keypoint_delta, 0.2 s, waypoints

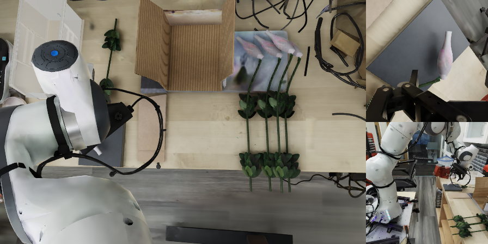R -367 744 73, -28 92 -26, -65 -39 -65, 88. Camera 865, -15 98 12, 99 15 0

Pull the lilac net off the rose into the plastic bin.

R500510491502500497492500508
